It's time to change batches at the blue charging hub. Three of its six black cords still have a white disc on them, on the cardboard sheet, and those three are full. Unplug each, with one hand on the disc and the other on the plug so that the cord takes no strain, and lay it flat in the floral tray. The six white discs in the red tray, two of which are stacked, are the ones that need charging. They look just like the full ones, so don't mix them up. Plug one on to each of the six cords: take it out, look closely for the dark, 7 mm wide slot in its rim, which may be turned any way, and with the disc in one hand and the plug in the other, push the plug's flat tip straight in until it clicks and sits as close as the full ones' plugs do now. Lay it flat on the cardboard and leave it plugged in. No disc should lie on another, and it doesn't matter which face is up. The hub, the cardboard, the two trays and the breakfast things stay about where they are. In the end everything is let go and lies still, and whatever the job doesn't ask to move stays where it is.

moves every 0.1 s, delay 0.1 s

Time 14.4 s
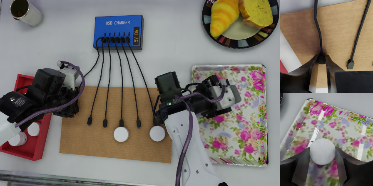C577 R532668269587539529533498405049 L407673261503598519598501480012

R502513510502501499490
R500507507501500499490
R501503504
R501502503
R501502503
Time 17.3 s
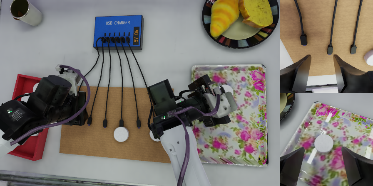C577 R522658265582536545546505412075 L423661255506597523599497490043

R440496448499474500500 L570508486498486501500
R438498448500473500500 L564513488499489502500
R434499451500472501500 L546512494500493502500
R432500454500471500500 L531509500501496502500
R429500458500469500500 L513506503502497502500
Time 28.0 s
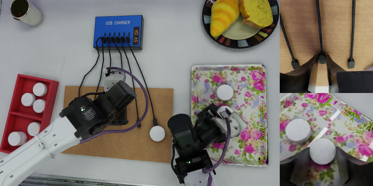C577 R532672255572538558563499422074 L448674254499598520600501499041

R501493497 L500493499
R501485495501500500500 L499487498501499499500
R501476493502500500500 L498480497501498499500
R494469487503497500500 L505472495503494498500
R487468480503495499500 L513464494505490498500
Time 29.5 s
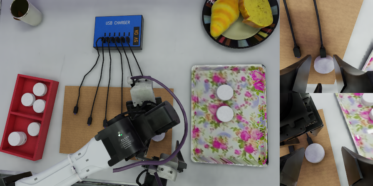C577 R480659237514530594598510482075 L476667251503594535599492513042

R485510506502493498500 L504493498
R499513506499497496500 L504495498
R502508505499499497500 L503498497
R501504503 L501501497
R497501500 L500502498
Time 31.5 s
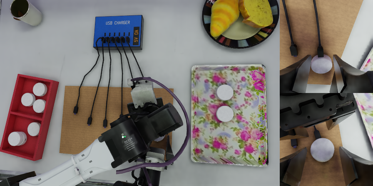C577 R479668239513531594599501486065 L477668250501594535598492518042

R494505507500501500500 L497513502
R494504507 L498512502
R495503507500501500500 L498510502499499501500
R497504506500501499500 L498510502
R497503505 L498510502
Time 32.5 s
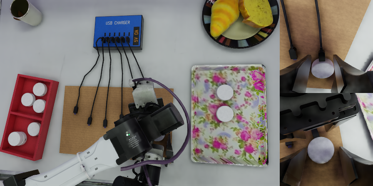C577 R479672240514532594599498486065 L476671250499594534598494519042

R496499503 L498506502
R497499502 L499504501
hold
hold
hold
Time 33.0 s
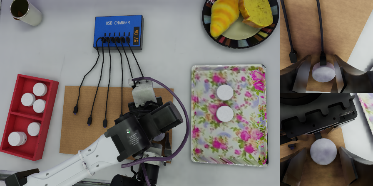C577 R478671241514531594599499485065 L476673251498594534598495519042

L501498499
L501498499
L501498499
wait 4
R501500500500500500471 L501499499500500500460
R501500500500500500471 L501499500500500500460
R501500500500500500479 L501499500500500500471
R501500500500500500488 L500499500500500500489
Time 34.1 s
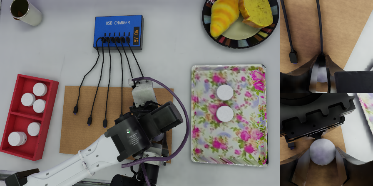C577 R478671241514531594599498485049 L476673251498594534598495520012

R500500500500500500488 L500499500500500500489
R500500500500500500488 L500499500500500500489
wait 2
R501500499 L499499501500501501490
R501501497 L499499503
R501501496 L497498506
R502501494 L497498509
R505502493499501498490 L497498512
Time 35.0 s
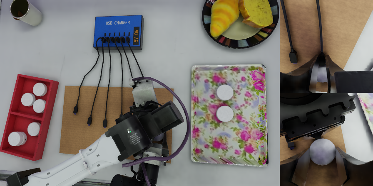C577 R478671241515531594599499485049 L476673251498594533598495520012

R507503491499501497490 L496498515
R513502487497501493490 L496497515
R519502482496500490490 L495497515
R527489479496502489490 L494497516502500500490
R535478477497505488490 L493497519504499500490
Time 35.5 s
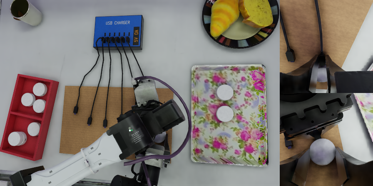C577 R480670239517533593599498483049 L478673249500596529598494518012

R548470483499513490490 L490499521506499501490
R554464493502520496490 L492500516504500501490
R564471502504527499490 L495501509503501501490
R574479508504531500490 L494502504502502501490
R577487513505533501490 L492502502
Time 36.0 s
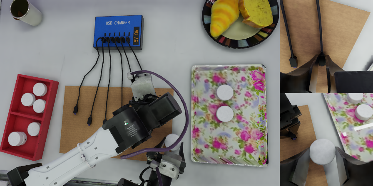C577 R498661236538535586592497461049 L476673255499594533598494521012

R574490517506532502490 L491501501
R568497517508529503490 L492498501
R562505515508526502490 L492498501
R546515510507519501490 L492498501
R532521508506513501490 L492498501
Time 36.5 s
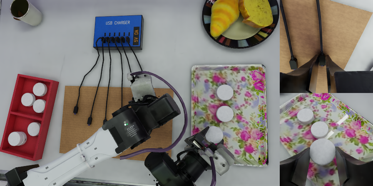C577 R526661241569532565567505426049 L475674255500594533598493520012

R517527502502506499490 L492498501
R510528497500503498490 L492498501
R505520495498501497490 L492498501
R505514493497500497490 L494498501
R504506494498500498490 L496498500
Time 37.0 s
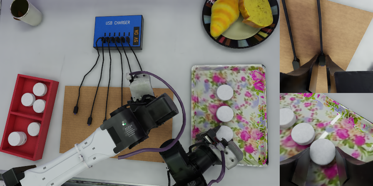C577 R531670240574532560563501422049 L474674255500594534598494519012

R504503495 L498498499
R504503495 L499498499
R503503495 L500498499
R503503495 L500498499
R503503495 L501498499
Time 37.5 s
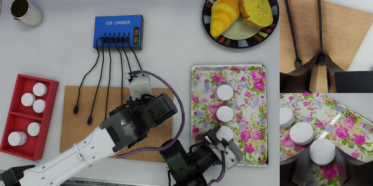C577 R531671240574532559563501422049 L473674255499594534598494519012

R503502496 L501498499
R502501497 L501498499
L501498500
L501498500
L501498500
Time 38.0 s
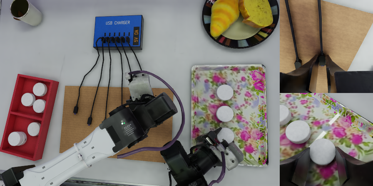C577 R532672239574532559563499422049 L473674255499594534598494519012

L501498500
L502498500
L502498500
L502498500
L502498500
R499499499501500499518 L502497500500500500532
R499498498501500499518 L502496500500500500532
R501496495501501500516 L502493500500500499528
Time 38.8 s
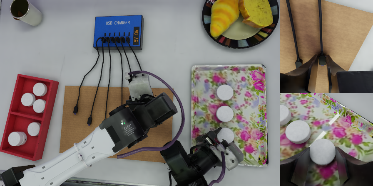C577 R532671239574532559563499422064 L472673255498594533598496519041

R502495493 L502493501
R502488488503502502500 L503485503502501497500
R502482484506502503500 L504475505503503495500
R496476482505500503500 L496465508504507495500
R490472483504498502500 L488457510505512495500
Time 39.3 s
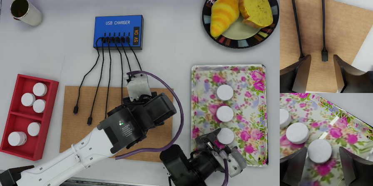C577 R531667236573531561562505422065 L472669255499594534598495518043

R478469488501494500500 L472459514504517497500
R468466494501492500500 L463465517504521498500
R453469497501488501500 L451478521504525499500
R443475498501486501500 L444489523504528500500
R428485498499481500500 L436497521504530501500
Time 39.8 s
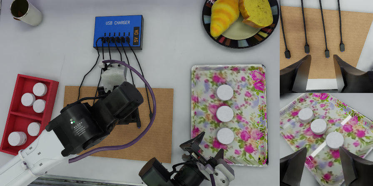C577 R514656236561531573574511434065 L452655260504593537600496499043

R417492498498478499500 L433500522504531501500
R408495498497475498500 L432502521504532501500
R403496497497473498500 L432502521504533500500
R401495496497472498500 L433503521504533500500
R398495496496471498500 L432504520504534500500
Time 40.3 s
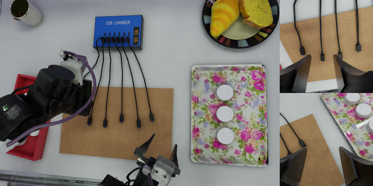C577 R479654236534532589592507462065 L418654267509593534596501473043

R396494495496471498500 L433504521505533500500
R394495493496470498500 L433505521506533499500
R395496491496469497500 L436506522507530499500
R395496489496468497500 L439508523508528498500
R399498490496470498500 L448514523507523498500
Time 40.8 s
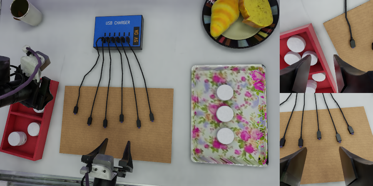C577 R444654236504533594600501496065 L385654274514593534587505450043

R401499489497471500500 L456519521507518498500
R412506489497474501500 L474522516505512497500
R421512489497477501500 L487525511502508496500
R441514491497483501500 L501522508500506495500
R457512492497489501500 L507520507499504495500
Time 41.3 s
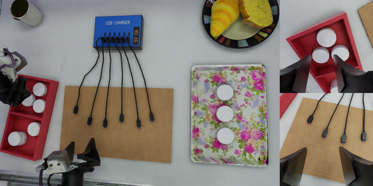C577 R417659235482536591598496521065 L369656277515592536582509444043

R471504493497492502500 L510519507499504495500
R478498493498494504500 L509519507499503495500
R481495494498495504500 L509519507499503495500
R483495494498495505500 L509518507499503495500
R484496494498496504500 L509518507499503495500
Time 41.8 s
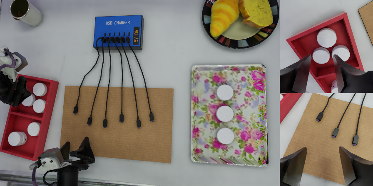C577 R414661235480537591597495524065 L370657277516592536582508443043

R484496494498496504500 L508516505500503496500
R486497494498496504500 L506510504500503497500
R490499496498497502500 L504502503
R496501498 L502498504
L501497502
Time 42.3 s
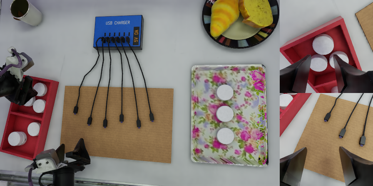C577 R410660233475538589596499528065 L372661278520592534581504441043

L500497501
R502501501 L499497501
R502501501 L499498501
R502501501 L499498501
R502501501 L499498501
R502501501 L499498501
L499498501
L499498501
hold
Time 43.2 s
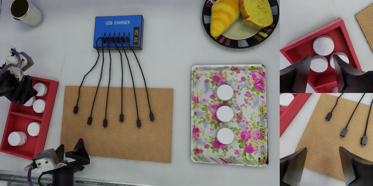C577 R410660233474538589596499528065 L372661279521591535580505441043

hold
L500501498
L500501497
L501503501501502499512
L503504505504505497512
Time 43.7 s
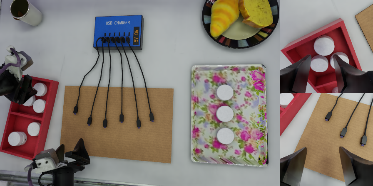C577 R410660233474538589596499528065 L372661279521591535580505441045

L503510505504506496509
L503517505503506495500
L501523502500503496500
L502526499497502497500
L502523498497501498500
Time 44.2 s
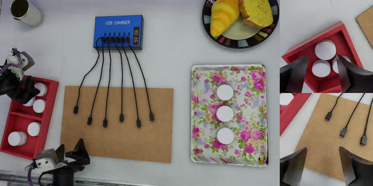C577 R410660233474538589596499528065 L372665280525591534577503437054

L502517498
L502514498499500499500
L503513497
L503516496498500499500
L503515496
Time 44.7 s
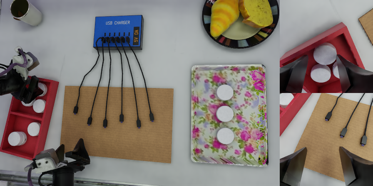C577 R410660233474538589596499528065 L372668281525591533577502437054

L503515496
L503513496498500499500
L502510496
L502509496
L502507496
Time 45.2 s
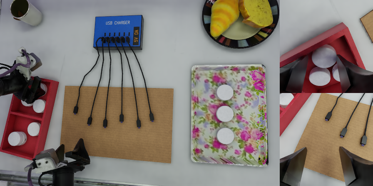C577 R410660233474538589596499528065 L372671280525592531577500437054

L502506496
L502506496
L502506496
L502504498
hold
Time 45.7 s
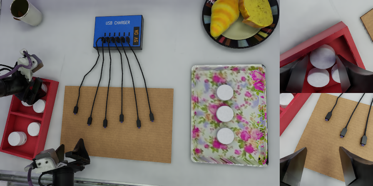C577 R410660233474538589596499528065 L372672279525592530577500437054

hold
hold
hold
hold
hold
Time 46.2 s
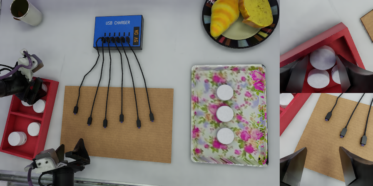C577 R410660233475538589596499528065 L373672280525592531577500436054

L500500499499500499479
L500500499500500499479
L500500499500500500485
L500500499500500500488
L500500499499500500488
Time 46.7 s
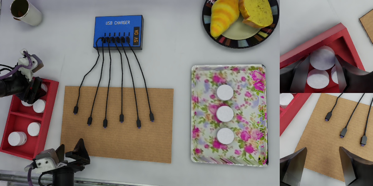C577 R410660233475538589596499528065 L373672279526592530577499436047

L499500499500500500488
L499495497
L498490495
L497479495503497500490
L495467495505495501490
L497460493506483501490
L497455495507471501490
L502465487504453501490
L507476481501439500490
L515485472500431500490
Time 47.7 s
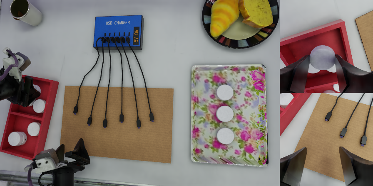C577 R410660233475538589596499528065 L374662274515591539593500464047

L517488469501425500490
L516488467502424500490
L514488465503424500490
L512489465503426500490
L511490463503428501490
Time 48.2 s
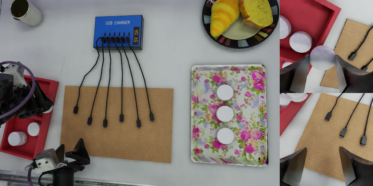C577 R410660233475538589596499528065 L386661262487593535591498541047

L511492466504433501490
L511491471506437501490
L511493478507445502490
L511497484507451502490
L509501489506460503490
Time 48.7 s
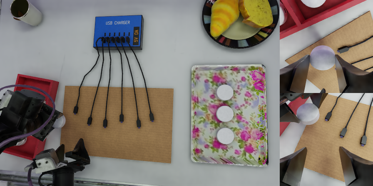C577 R410660233475538589596499528065 L396662249472594520546495589047

L507504490504466504490
L503509493502476505490
L501513495500483506490
L498516498498492508490
L495518498496498509490
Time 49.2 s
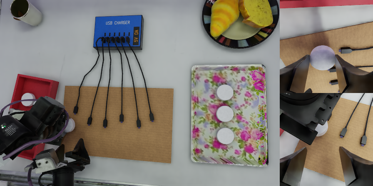C577 R410660233475538589596499528065 L400669246467594510519496598047

L494513499496500508490
L494506501498501507490
L494500502500501506490
L494499502500501505490
L494499502500501505490
L494499502500501505490
L494499502500501505490
L494499502500501505490
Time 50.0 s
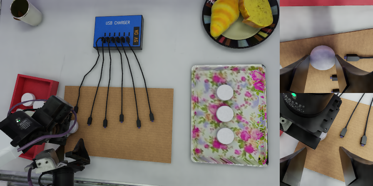C577 R410660233475538589596499528065 L400672245464593506519501598047

L494499502501501505490
L494499502501500504490
L495499501501500503490
L495499501
L495499500
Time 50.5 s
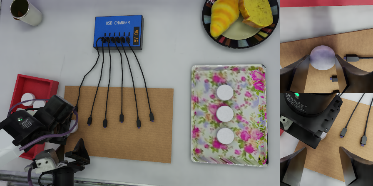C577 R410660233475538589596499528065 L399672245462592507520501598047

L496499500
L498500499
hold
L500500498
L500500498
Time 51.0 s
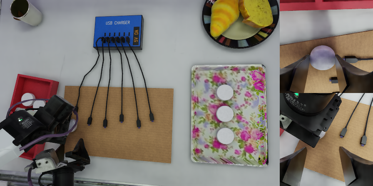C577 R410660233475538589596499528065 L398672245460591508520500598047

L500500498
L500500498
L500500498
L500500498
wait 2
L500499498499500500514
L500498497499500500514
L500496497500500500512
L500493499
L502486502503503497500
